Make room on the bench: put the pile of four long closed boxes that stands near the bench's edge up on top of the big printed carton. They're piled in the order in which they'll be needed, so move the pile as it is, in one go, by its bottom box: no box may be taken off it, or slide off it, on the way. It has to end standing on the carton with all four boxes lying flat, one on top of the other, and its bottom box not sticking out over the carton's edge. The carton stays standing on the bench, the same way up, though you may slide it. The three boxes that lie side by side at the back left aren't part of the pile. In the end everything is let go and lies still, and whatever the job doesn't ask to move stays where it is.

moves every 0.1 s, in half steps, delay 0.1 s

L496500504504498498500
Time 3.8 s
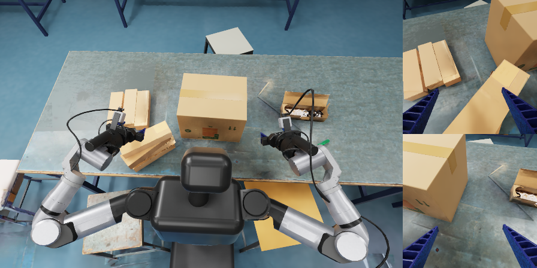C563 R577718366483561577598501521104e608682251 L420717374526558577594501467103e375688263

L493500509508498497500
L481504516516496494500
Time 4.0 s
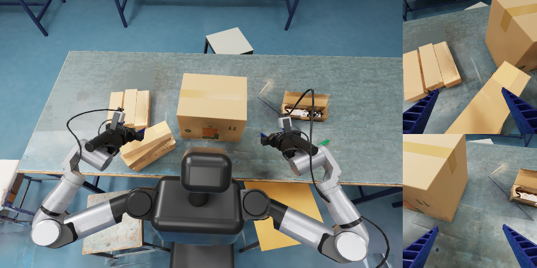C563 R577718366483561577598501521104e608682251 L420716375526555579595501468103e375689262

L474504525525494492500
L470506527529492489500
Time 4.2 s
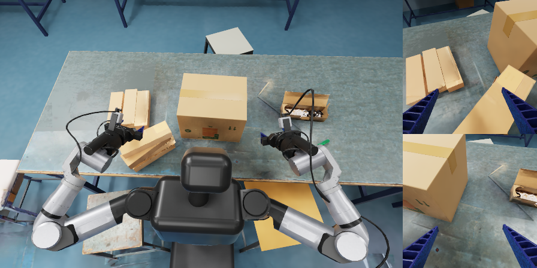C563 R577718366483561577598501521104e608682251 L417716378525546585595502470103e376691259

L469508529531490489500
L466510525531492489500
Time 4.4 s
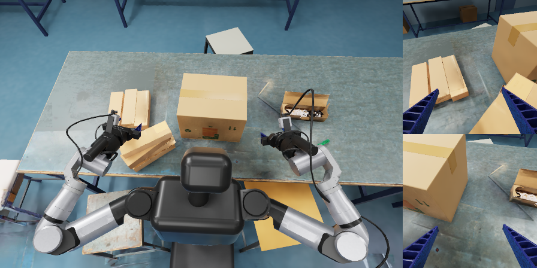C563 R577718366483561577598501521104e608682251 L413715381523534591597503474103e377694255

L466512519531494489500
L459508508533494487500
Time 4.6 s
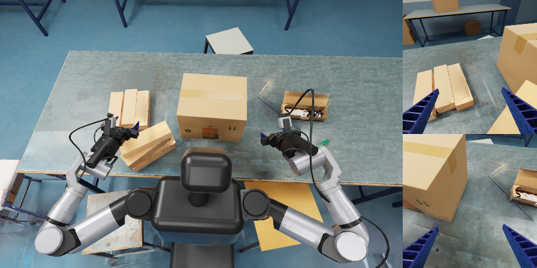C563 R577718366483561577598501521104e608682251 L409716383522523595597503477103e378699252

L458508498533498487500
L453510474527502489500
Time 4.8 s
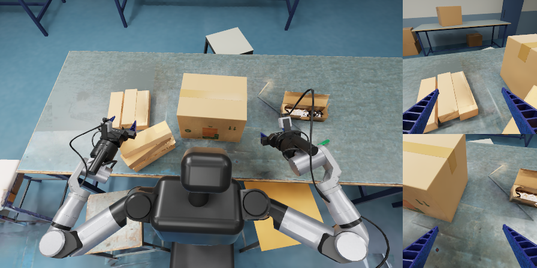C563 R577718366483561577598501521104e608682251 L406716383523513597597502477103e379703250

L451514452521506492500
L460520462508502497500
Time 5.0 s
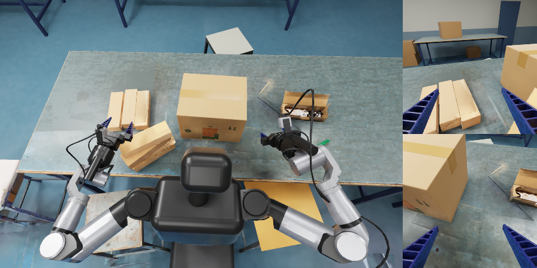C563 R577718366483561577598501521104e608682251 L401716379526498597597501474103e381698247

L470520457498504498500
L478508442500510498500
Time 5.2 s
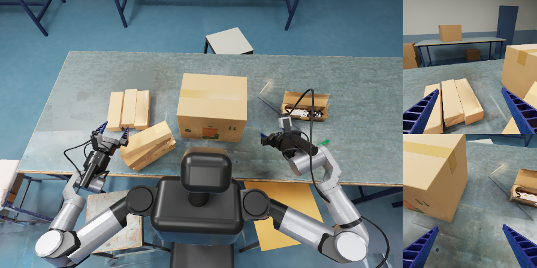C563 R577718366483561577598501521104e608682251 L399717375527498596596500473103e384690246

L471514432498510502500
L478510456
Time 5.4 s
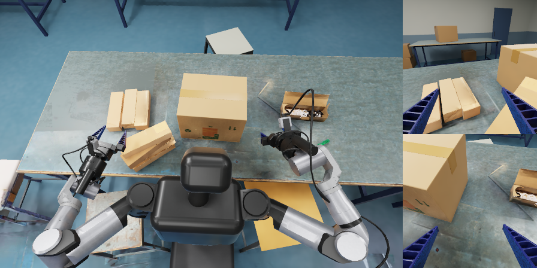C563 R577718366483561577598501521104e608682251 L397718369531498595595500469103e385685245

L480510456496506500500
L484508439496512500500
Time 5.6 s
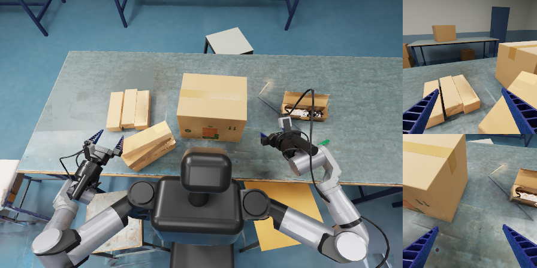C563 R577718366483561577598501521104e608682251 L395719365533499594594500467103e387681244

L475514428494510503500
L483510453494506503500
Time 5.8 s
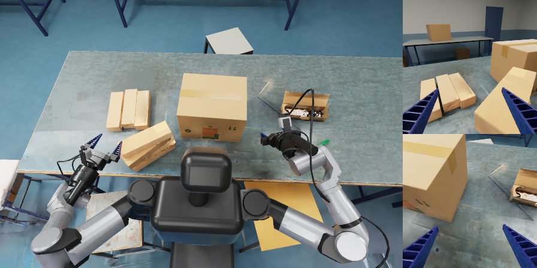C563 R577718366483561577598501521104e608682251 L394720358538500593593500462103e389678244

L486522457494508503500
L491532447494516503500
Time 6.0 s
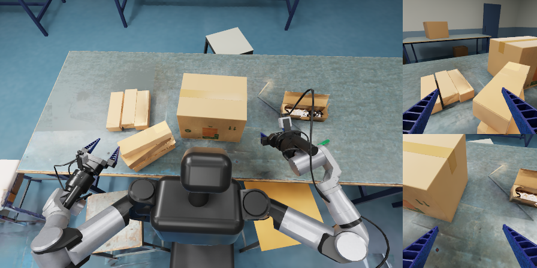C563 R577718366483561577598501521104e608682251 L393721352542502591591501458103e390676244

L484542437492516503500
L488526461496510502500
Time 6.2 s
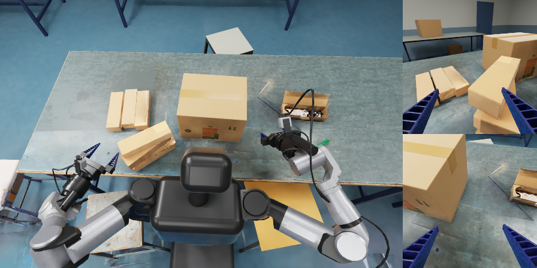C563 R577718366483561577598501521104e608682251 L392724347546504589589501454103e390676245

L494538475496510500500
L501556474496516500500
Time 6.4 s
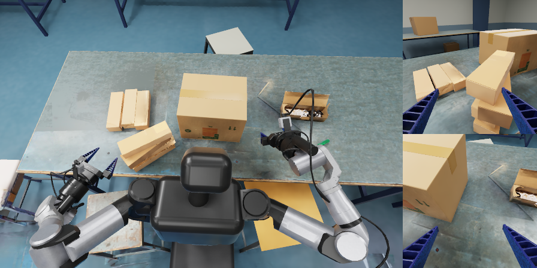C563 R577718366483561577598501521104e608682251 L391729343551506586586500449103e387677247

L497568468494518503500
L496542480496512502500
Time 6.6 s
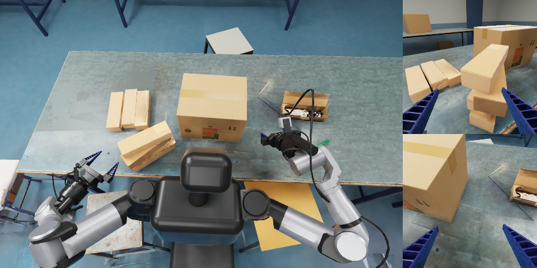C563 R577718366483561577598501521104e608682251 L391736340556508582582500443103e384680249

L499544492498510500500
L506562495500514500500
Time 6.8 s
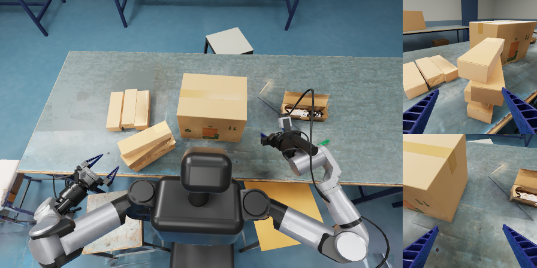C563 R577718366483561577598501521104e608682251 L391738339558509581581500442103e382682252

L508574495498516502500e466558527
L504548498498510502500e483544510
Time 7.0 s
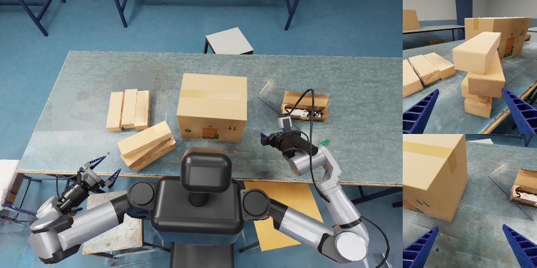C563 R577718366483561577598501521104e608682251 L392747338564510576577500436103e379687255

L504546504500510500500
L507562507498512500500
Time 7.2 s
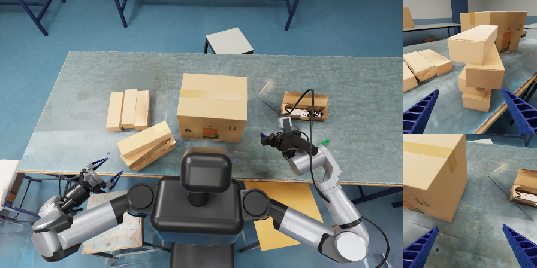C563 R577718366483561577598501521104e608682251 L392751338566510574575500434103e376692257

L509568507498514500500
L507546505500510500500
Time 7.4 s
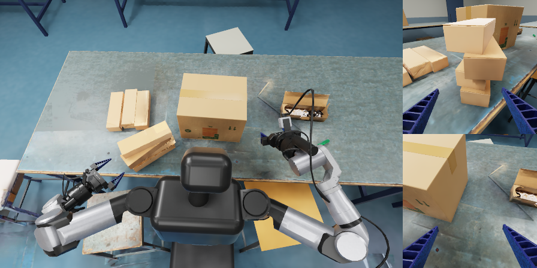C563 R577718366483561577598501521104e608682251 L393758339570511571571500430103e374697260

L505538506500508500500e495544507
L504538504500508502500e496544504
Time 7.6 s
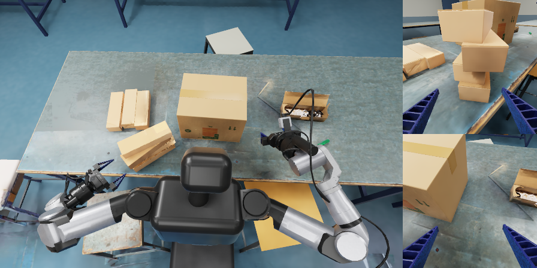C563 R577718366483561577598501521104e608682251 L394761339571511569570500428103e373700262

L503532506
L503526506500504500500
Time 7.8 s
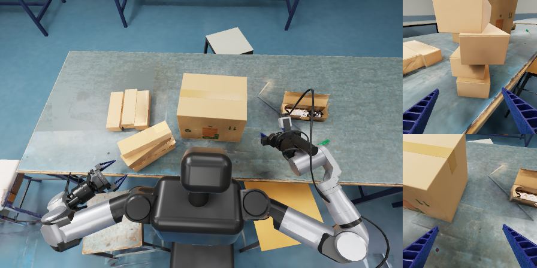C563 R577718366483561577598501521104e608682251 L394765339573511568568500427103e373705262

L502524502
L502518502500504500500
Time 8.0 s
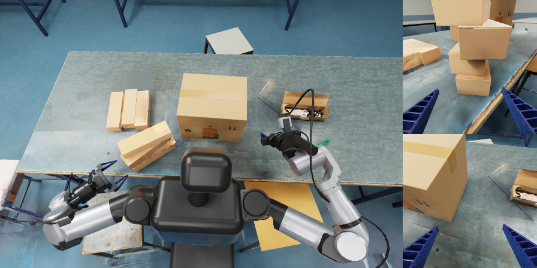C563 R577718366483561577598501521104e608682251 L395768340574511567567500426103e373707263

L502514500
L500512502
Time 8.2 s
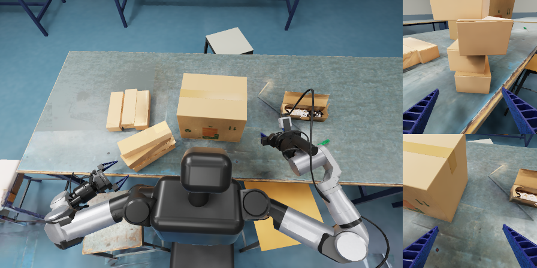C563 R577718366483561577598501521104e608682251 L395770340575511565566501425103e373709264

L502512500500502498500
L502512502
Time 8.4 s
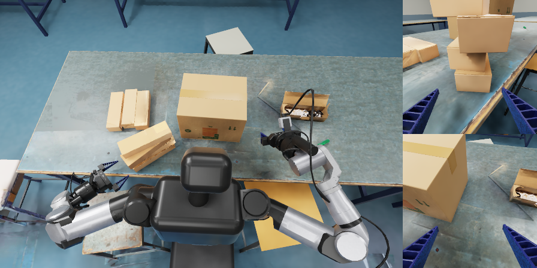C563 R577718366483561577598501521104e608682251 L395771340575511565565500424103e373711265

L502512502500502500500
L502508500
